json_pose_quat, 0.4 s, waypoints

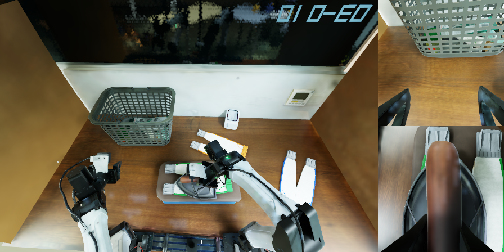R 216 -48 155, 2 51 -86, 100 2 4, 29. L 266 342 216, 88 8 -47, 4 -100 -9, 74. Camera -63 -19 862, 65 2 -76, 1 -100 -2
{"right": {"position": [0.216, -0.048, 0.155], "rotation": [0.177, -0.673, -0.690, -0.198], "gripper": 0.029}, "left": {"position": [0.266, 0.342, 0.216], "rotation": [0.048, -0.856, 0.007, -0.514], "gripper": 0.074}}

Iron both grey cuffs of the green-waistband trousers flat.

{"right": {"position": [0.209, -0.026, 0.135], "rotation": [0.181, -0.685, -0.685, -0.168], "gripper": 0.000}, "left": {"rotation": [0.049, -0.856, 0.007, -0.514], "gripper": 0.072}}
